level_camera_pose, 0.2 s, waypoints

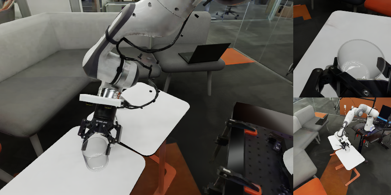R -150 506 350, -15 57 -81, -98 1 19, 81. Camera 569, 3 61 79, 100 -4 0
R462626337485557419402501519081

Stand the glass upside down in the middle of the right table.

R463624340485557419402500519040
